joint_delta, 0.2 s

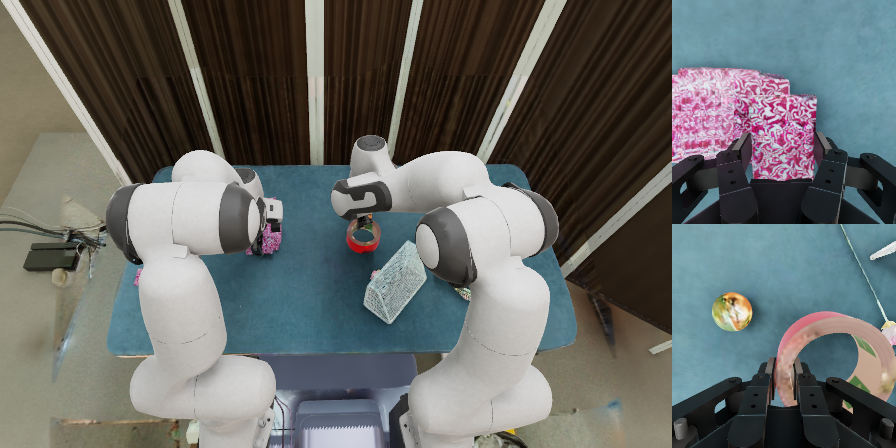R joints 8 22 13 -121 -6 141 51, 542 -50 111, -1 1 -100, -95 -31 1, 14. L joints -1 20 1 -139 -1 159 40, 487 259 36, -1 0 -100, -99 -12 1, 53. Camera -152 26 1131, 55 0 -83, 3 -100 3

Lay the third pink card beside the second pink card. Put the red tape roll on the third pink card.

R530502516497477505488486 L537462504434497533552501
